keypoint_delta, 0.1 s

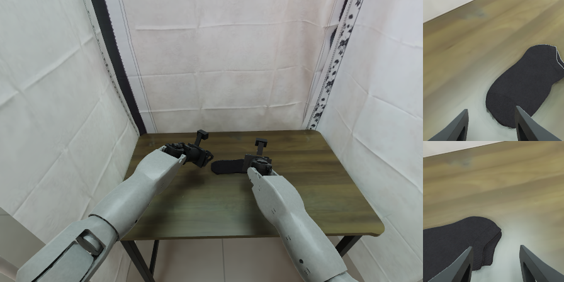R 180 635 631, 11 57 81, 98 8 -19, 45. L -22 631 665, 56 58 58, 74 -5 -67, 45. Base. Camera 720, 0 64 77, 100 1 0

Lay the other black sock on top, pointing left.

R516479478466498494477501511 L505477466495497516479499511 B500500500
